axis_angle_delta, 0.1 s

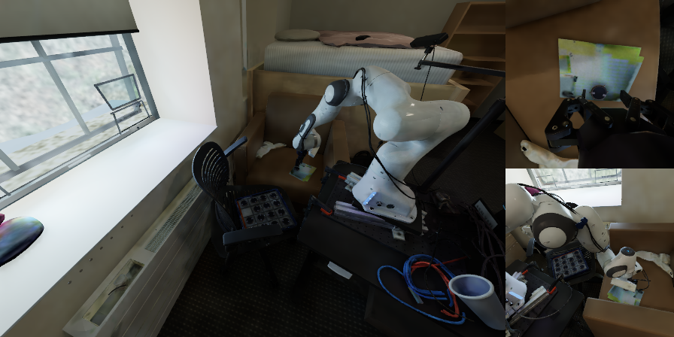R 438 -392 -256, -2 1 -100, -9 100 2, 79. Camera 117 684 618, 44 -63 -65, -82 -57 0

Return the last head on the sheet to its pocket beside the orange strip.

position: 1.3 -0.4 -2.9; rotation: -0.29 -0.38 0.88 2.3; gripper: 7.9
